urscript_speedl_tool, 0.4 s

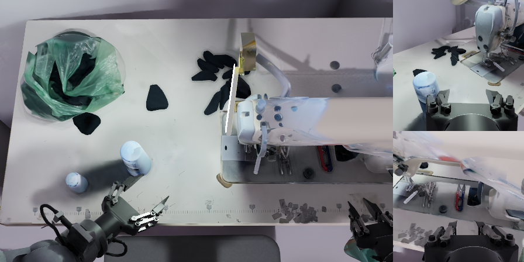R 341 999 180, -13 67 74, 98 -3 20, 34. L -90 980 211, 56 52 65, 76 1 -66, 72. Camera 1091, 0 95 32, 100 0 0

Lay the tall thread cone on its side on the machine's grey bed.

speedl(in_tool([0.000, 0.000, 0.000, 0.00, 0.00, 0.00]), a=5) # right
rq_move(156) # right
speedl(in_tool([-0.003, -0.095, -0.033, 0.03, 0.03, -0.04]), a=5) # left
rq_move(47) # left
